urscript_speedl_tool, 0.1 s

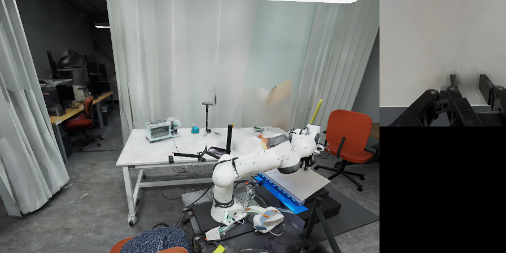R 861 750 1158, -1 100 -2, -34 2 94, 35. Camera 926, 0 34 94, 100 0 0

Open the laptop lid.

speedl(in_tool([-0.015, 0.003, 0.060, 0.00, 0.01, -0.03]), a=5)
rq_move(156)
